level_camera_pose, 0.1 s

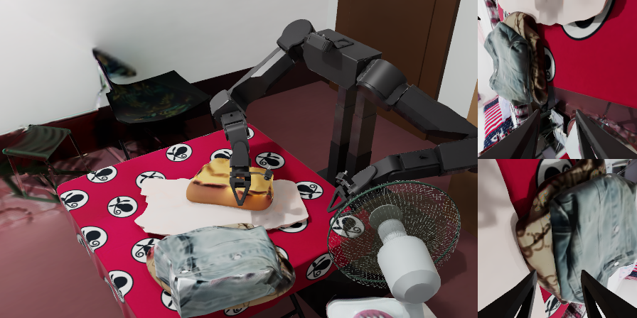R 4 1103 1374, -1 73 -68, -2 -68 -73, 48. L 296 1113 1333, -74 62 -26, 59 79 20, 39. Camera 1230, 0 56 83, 100 0 0
R501776594499573432498432427048 L574778583426562474559579520039

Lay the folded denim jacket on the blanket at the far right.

R500776592498574432498432426049 L574778583426562474559578520038
